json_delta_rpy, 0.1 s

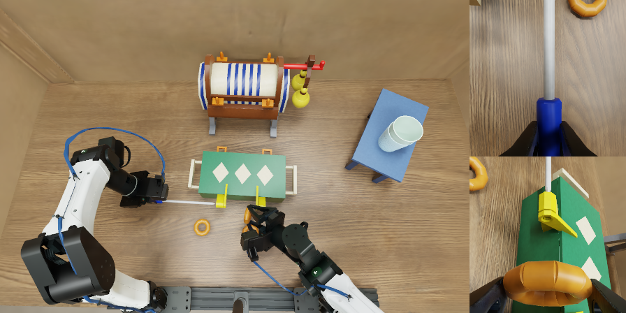R 231 -27 121, 58 68 -45, 65 -6 76, 54. L 281 267 102, -19 -35 -92, -98 6 18, 15. Camera 148 -5 869, 33 3 -94, 0 -100 -3

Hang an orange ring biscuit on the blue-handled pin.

{"right": {"rotation": {"roll": 0.0, "pitch": 0.1, "yaw": -0.1}, "grip": 0.14}, "left": {"position": {"x": -0.1, "y": -2.8, "z": 0.0}, "rotation": {"roll": -0.1, "pitch": -0.1, "yaw": -0.3}, "grip": 0.00}}
